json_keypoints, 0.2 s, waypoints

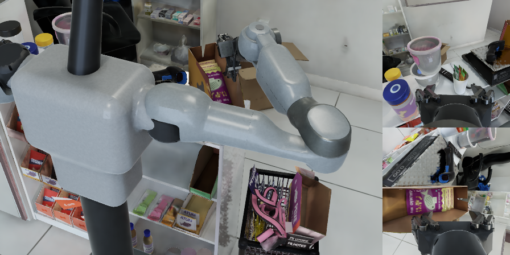R 479 -160 282, 57 52 -64, 46 45 77, 89. L 302 441 241, 76 -33 -57, -41 -91 -2, 89. Camera -754 -606 1094, 70 31 -64, 41 -91 0
{"right": {"points": [410.5, -221.9, 358.6, 454.0, -184.0, 240.0, 503.8, -135.3, 324.3]}, "left": {"points": [211.0, 480.2, 308.8, 279.2, 391.0, 239.8, 324.3, 490.6, 242.1]}}

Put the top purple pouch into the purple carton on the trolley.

{"right": {"points": [397.5, -224.6, 305.9, 440.6, -185.5, 187.6, 491.1, -138.1, 272.2]}}
